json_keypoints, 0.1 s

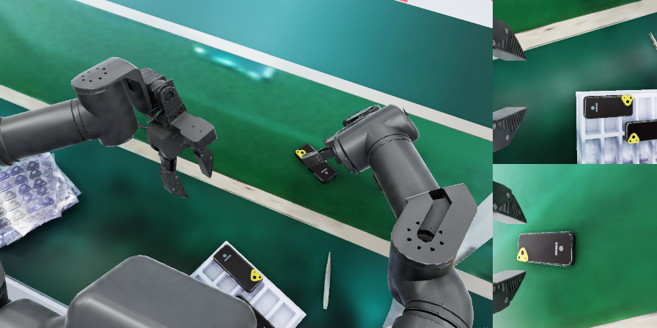R 636 -21 50, 23 44 -87, -89 47 0, 62. L 410 186 113, -10 -29 -95, -94 33 0, 61. Camera 39 -107 972, 46 21 -86, 42 -91 0
{"right": {"points": [608.1, -73.8, 153.8, 672.2, -39.8, 49.9, 600.0, -1.8, 49.8]}, "left": {"points": [421.6, 220.8, 227.3, 371.8, 199.8, 112.8, 448.5, 173.0, 113.1]}}

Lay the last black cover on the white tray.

{"right": {"points": [607.2, -73.4, 132.1, 671.5, -39.7, 28.1, 598.6, -1.3, 28.1]}, "left": {"points": [421.4, 220.5, 227.3, 371.1, 199.8, 112.7, 448.9, 172.7, 113.1]}}
